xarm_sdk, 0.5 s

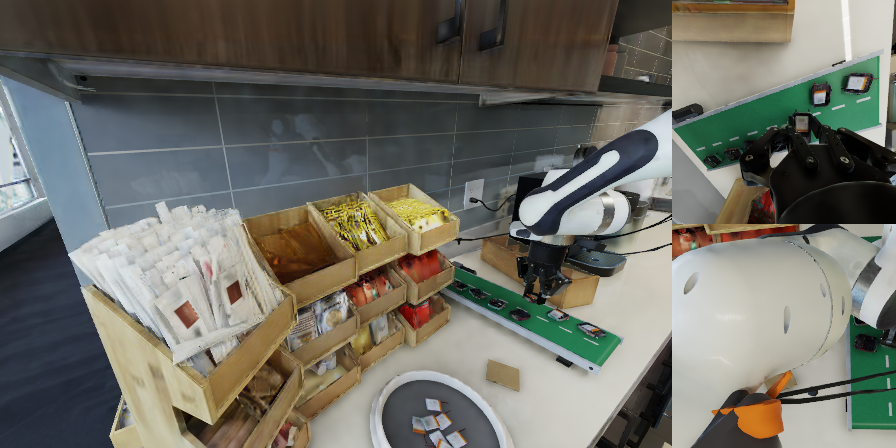R 423 -287 87, 3 -1 -100, -94 35 -3, 36. Camera 167 491 528, 81 -49 -32, -53 -85 -4
arm.set_servo_cartesian([422.9, -287.1, 87.1, -178.0, 0.4, -110.7])
arm.set_gripper_position(343)

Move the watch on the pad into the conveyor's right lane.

arm.set_servo_cartesian([429.8, -312.0, 59.9, -180.1, 0.2, -108.6])
arm.set_gripper_position(1)
